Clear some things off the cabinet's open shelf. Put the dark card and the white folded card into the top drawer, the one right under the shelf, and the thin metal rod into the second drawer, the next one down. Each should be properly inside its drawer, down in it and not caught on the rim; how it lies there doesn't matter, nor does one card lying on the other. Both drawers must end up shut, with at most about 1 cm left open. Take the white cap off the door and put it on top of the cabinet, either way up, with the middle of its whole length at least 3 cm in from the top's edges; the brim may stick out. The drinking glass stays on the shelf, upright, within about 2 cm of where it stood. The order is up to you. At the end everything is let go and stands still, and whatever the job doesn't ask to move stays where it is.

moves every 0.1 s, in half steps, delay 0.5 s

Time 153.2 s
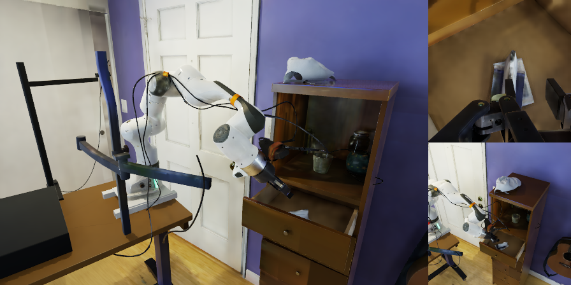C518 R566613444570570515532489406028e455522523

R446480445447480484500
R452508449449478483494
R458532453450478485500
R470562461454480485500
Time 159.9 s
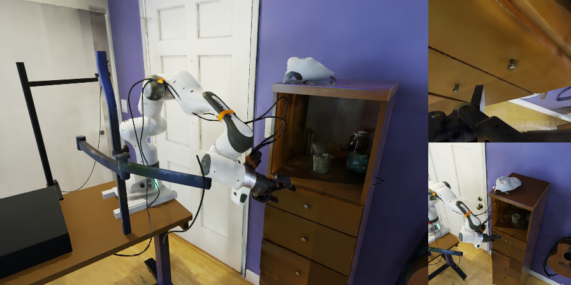C518 R570618452586546523551424459087e453525517

R503502497
R504502498
hold
hold
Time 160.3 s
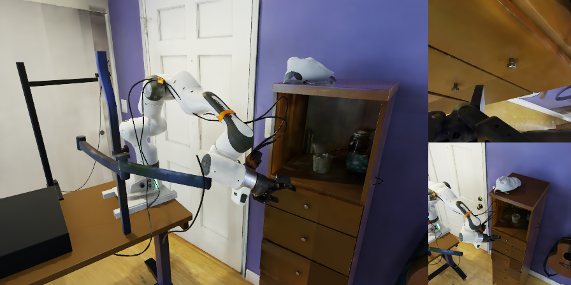C518 R570618452586546523551424460087e453525517

done
